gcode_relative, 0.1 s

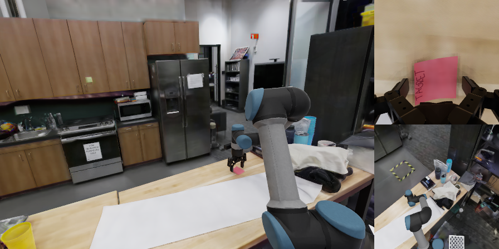R 543 339 19, 0 0 -100, 76 -65 0, 85. Camera -549 255 677, 89 34 -30, 34 -94 -6

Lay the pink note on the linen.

G91 G1 X-0.2 Y0.1 Z-0.8
